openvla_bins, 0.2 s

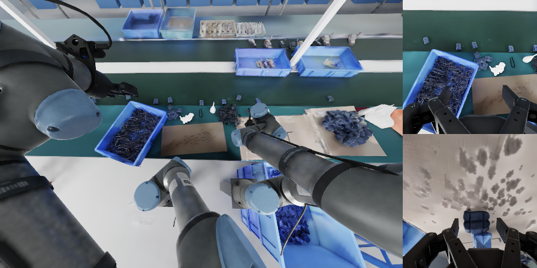R 439 13 764, 54 41 74, 28 -91 31, 67. L -297 -153 444, 2 -10 100, 100 -2 -2, 87. Camera 759, -2 -37 -93

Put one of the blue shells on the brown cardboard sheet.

130 129 131 128 128 128 197 128 128 128 128 128 128 255
